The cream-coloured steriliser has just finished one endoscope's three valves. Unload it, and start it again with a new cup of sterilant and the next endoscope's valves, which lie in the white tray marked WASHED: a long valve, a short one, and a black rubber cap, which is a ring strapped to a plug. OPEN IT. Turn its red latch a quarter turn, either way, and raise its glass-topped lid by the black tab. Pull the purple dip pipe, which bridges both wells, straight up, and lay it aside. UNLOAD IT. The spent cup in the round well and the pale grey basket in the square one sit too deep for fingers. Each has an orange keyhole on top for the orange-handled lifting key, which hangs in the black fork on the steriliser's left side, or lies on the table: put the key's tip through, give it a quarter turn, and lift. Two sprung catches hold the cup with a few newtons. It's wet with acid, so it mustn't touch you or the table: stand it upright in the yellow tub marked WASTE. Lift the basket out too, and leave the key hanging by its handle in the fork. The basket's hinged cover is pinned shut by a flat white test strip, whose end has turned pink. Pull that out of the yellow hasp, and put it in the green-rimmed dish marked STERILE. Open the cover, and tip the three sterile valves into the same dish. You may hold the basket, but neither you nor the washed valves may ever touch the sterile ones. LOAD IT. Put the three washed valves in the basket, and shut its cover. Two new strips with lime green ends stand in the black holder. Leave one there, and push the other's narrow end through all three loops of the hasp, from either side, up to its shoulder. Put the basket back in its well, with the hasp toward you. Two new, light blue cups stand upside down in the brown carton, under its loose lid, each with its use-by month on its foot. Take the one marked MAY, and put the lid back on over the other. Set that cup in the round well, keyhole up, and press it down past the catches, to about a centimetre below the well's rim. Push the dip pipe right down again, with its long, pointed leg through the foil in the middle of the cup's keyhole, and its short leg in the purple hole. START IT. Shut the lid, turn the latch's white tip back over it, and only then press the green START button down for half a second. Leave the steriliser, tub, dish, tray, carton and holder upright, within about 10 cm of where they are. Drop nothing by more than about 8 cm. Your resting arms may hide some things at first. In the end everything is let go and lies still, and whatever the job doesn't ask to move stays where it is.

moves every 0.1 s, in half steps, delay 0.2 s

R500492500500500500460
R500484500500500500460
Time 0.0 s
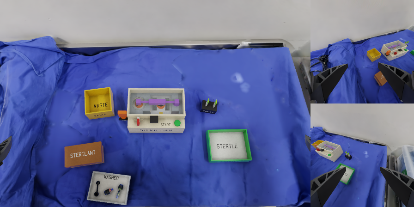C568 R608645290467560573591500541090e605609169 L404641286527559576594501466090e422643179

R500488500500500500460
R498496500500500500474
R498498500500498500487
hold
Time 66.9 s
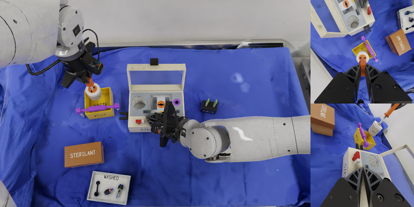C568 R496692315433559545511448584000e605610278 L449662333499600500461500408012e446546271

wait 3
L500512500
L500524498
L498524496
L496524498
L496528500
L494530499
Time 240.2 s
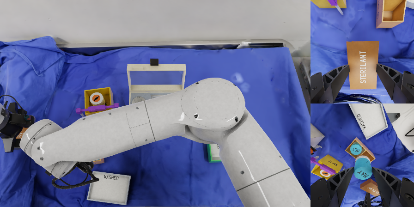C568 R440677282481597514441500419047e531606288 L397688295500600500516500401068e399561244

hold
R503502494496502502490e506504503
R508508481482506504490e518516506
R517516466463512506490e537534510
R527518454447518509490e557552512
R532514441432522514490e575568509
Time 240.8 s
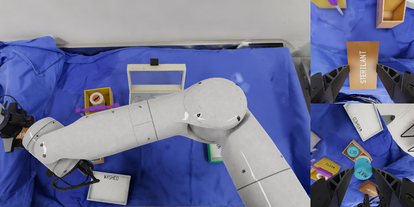C568 R441678277479598502439488422047e535610289 L397688295500600500516500401068e399561244

R534502437422528517490e592582501
R538488441416536520490e606590488
R539472453409542523490e619594473
R547460474407546525490e627592454
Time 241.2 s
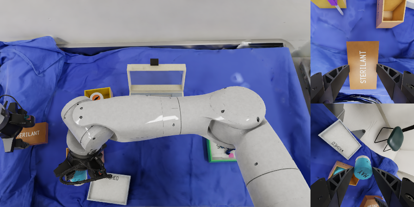C568 R447677263463582457431444454047e552625288 L397688295500600500516500401068e399561244

R554452499409550525490e633586436
R564452524411554524490e634572419
R576458547415558522490e632556406
R590470565422560519490e628536398
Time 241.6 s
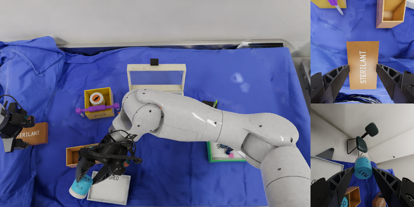C568 R457666261431533435441423524047e577640277 L397688295500600500516500401068e399561244

R601482574430558513490e619516395
R607494577439554510490e606498400
R610504573447552507490e593482407
R606512563455546504490e582470418
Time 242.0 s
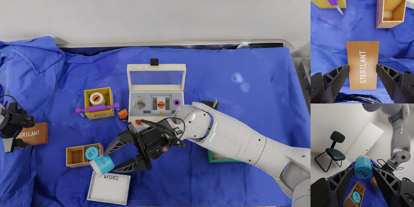C568 R476660276407494463472446579047e600645258 L397688295500600500516500401068e399561244

R597514552462540500490e567464432
R580514542470532499490e551466447
R560514528480522498490e536472463
R537510514488512497490e520482478
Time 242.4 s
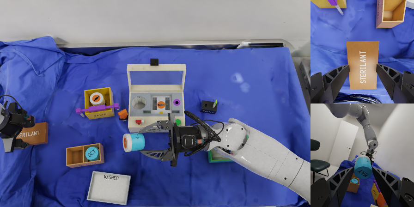C568 R495661287401485494499470596047e614641244 L397688295500600500516500401068e399561244

R516506504496504498490e509492491
R504504500
hold
hold
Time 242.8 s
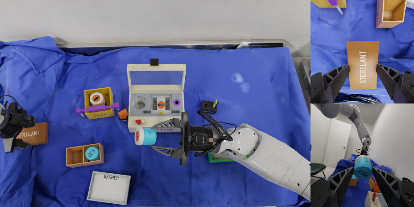C568 R499662289401486500504475597047e617638240 L397688295500600500516500401068e400561244

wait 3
L512500503e506496505
L547498513504500498490e518484518
L595496519509502495490e537468534
L628496508507504493490e554460547
L642502486502504496490e569458559
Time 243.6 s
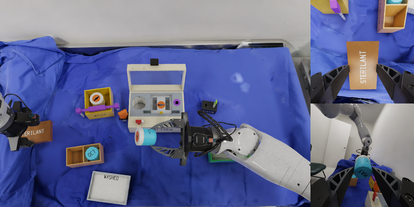C568 R499662289401486500503475597047e617638240 L406688298502600504517504402068e404558248

L639512457e578462564
L621518431492504503490e581470560
L590518418487502507490e575480553
L559514425491502509490e562488542
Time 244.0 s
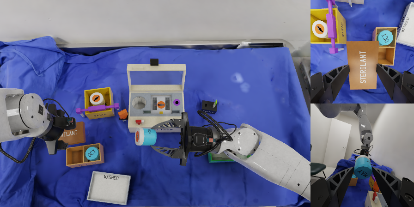C568 R499662289401486500504475597047e617638240 L434689292503600505517504402068e416551258

L531510447493504507490e540494526
L512504475496502504490e517498512
L503502494
hold
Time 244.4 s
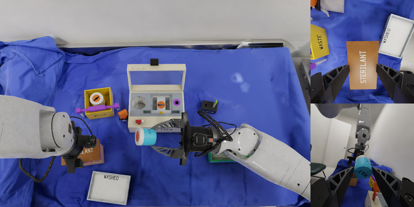C568 R499662289401486500504475597047e617638240 L442691282499600500516501401068e425549264

hold
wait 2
L502508500
L502516500500500498490
L500520502
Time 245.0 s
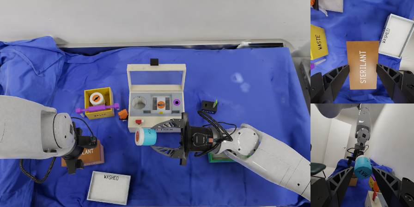C568 R499662289401486500504475597047e617638240 L442692281499600500516501401068e426550265

L500520500
L502516500
L502514500
L500514502
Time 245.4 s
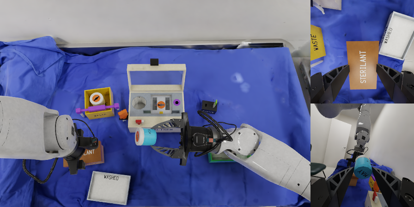C568 R499662289401486500504475597047e617638240 L442696281499600500516500401068e425553268

L500512502
L502510502
L502506502500502500515
L500502502500502500515
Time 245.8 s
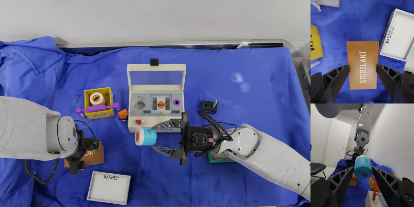C568 R499662289401486500504475597047e617638240 L442698281499600500516500401068e425555269

L500500502500500500513
hold
hold
hold
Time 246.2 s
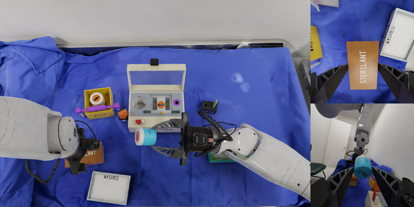C568 R499662289401486500504475597047e617638240 L442698281499600500516500401082e425555269

hold
L500488500
L500476500
L500470500502500500479
L498468502502500500479
L498480500500500500488
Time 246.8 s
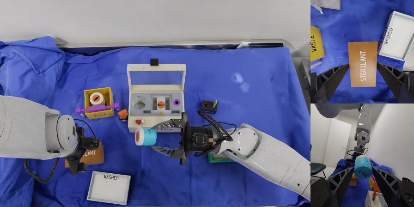C568 R499662289401486500504475597047e617638240 L442695282500600501516501401073e425552267

L498492502
hold
hold
hold
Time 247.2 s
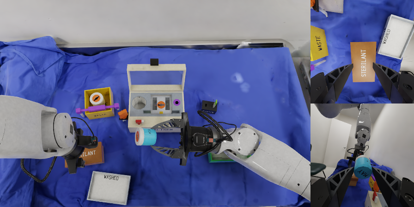C568 R499662289401486500504475597047e617638240 L442692282500600501516501401061e424550264

L508500501501500494500e492502497
L535498507502500480500e473506487
L567490518506498462500e448514473
L591476531509500447500e428524457
L603456536510504435500e413536445
L607434536515508427500e408550435
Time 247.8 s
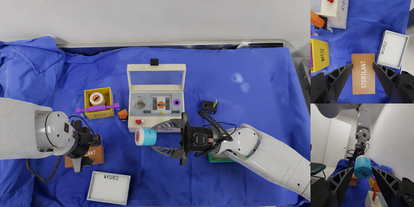C568 R499662289401486500504475597047e617638240 L456690284525597503514500401061e416553259

L597414533519510426500e409562427
L582404522523514428500e417572424
L561402512526518434500e429576427
L542410500525518444500e442576432
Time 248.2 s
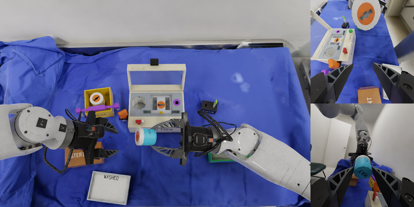C568 R499662289401486500504475597047e617638240 L477673289572569508505507400061e400564247

L526426497525516454500e457570442
L515446493521512466500e472558457
L504470496514506481500e485536472
L500488500505502492500e493514487
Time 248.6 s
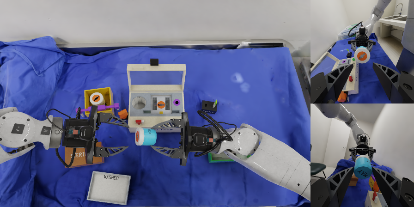C568 R499662289401486500504475597047e617638240 L484657288592540506496524403061e390576236

L500496502
hold
hold
hold
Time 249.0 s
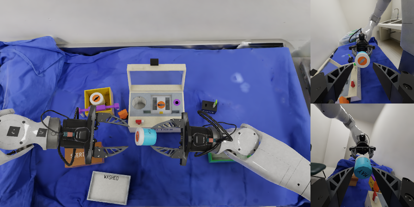C568 R499662289401486500504475597047e617638240 L484656287593537506496526404061e389580234

L508502503
L512504501
L514504499
L512504497
L512504499
L510506499
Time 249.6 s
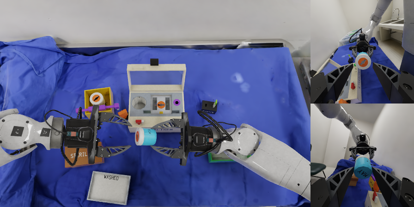C568 R499662289401486500504475597047e617638240 L486656288593536506496526404061e389580235

L510506499
L510506499
L508504497
L506504497
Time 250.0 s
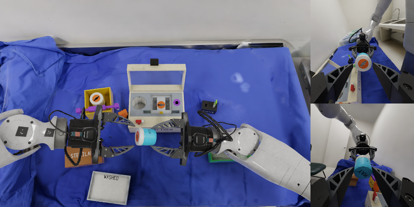C568 R499662289401486500504475597047e617638240 L488657288593536506496526404061e389581236

L506504499
L506504501
L504502498
L504502498
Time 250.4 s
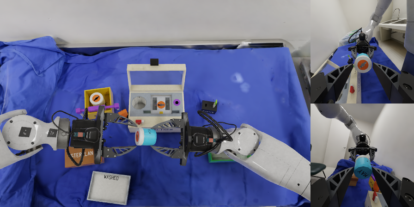C568 R499662289401486500504475597047e617638240 L490657288593536506496526404061e389581237

L504504500
L506504501
L506504501
L504504500
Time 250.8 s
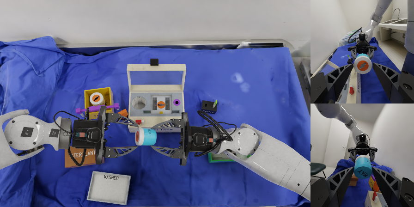C568 R499662289401486500504475597047e617638240 L490658288593536506496526403061e390581238

L504504498
L504502498
L504502498
L506502501
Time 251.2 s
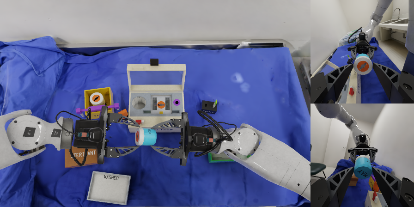C568 R499662289401486500504475597047e617638240 L491658288593536506496526403061e390581240

L506504501
L502504498500500500460
L500502498500500500460
L500500500500500500460
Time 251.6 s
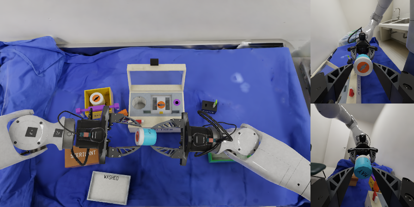C568 R499662289401486500504475597047e617638240 L492658288593536506496526403048e390581241

L500500500500500500460
L500500500500500500460
hold
hold
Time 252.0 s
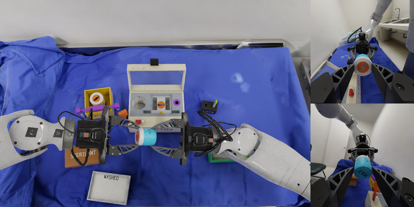C568 R499662289401486500503475597047e617638240 L492658288593536506496526404049e390581241

hold
hold
R500500500500500500516
R500500500500500500516
R500500500500500500513
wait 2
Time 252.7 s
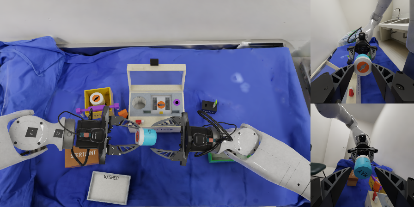C568 R499662289401486500503475597062e617638240 L492658288593536506496526403049e390581241

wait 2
R510500501
R516502500
R518504500
R516502500
R516500500
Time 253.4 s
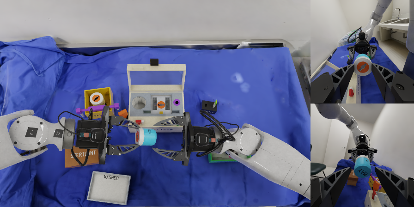C568 R502662289401486500504475597062e618637240 L492658288593536506496526403049e390581241

R514498499
R512496499
R510496499
R508496497
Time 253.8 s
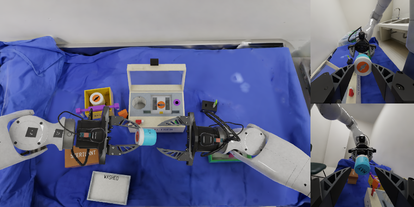C568 R505662290401486500504475597062e620635239 L492658288593536506496526403049e390581241

R508496497
R506494497
R506494497
R505496494
